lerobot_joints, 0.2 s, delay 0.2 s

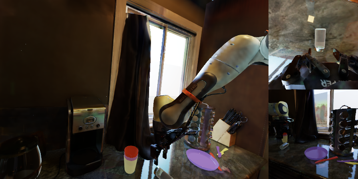R joints 7 5 12 -142 -2 141 8, 424 152 90, -10 -2 -99, -21 98 0, 74. Camera 38 563 501, 87 -49 -8, -48 -87 9
{"j1.pos": 6.9, "j2.pos": 4.8, "j3.pos": 12.2, "j4.pos": -141.5, "j5.pos": -2.2, "j6.pos": 140.9, "j7.pos": 8.4, "grip.pos": 84}

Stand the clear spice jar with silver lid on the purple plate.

{"j1.pos": 6.3, "j2.pos": 5.4, "j3.pos": 12.9, "j4.pos": -141.2, "j5.pos": -2.5, "j6.pos": 141.0, "j7.pos": 8.8, "grip.pos": 84}
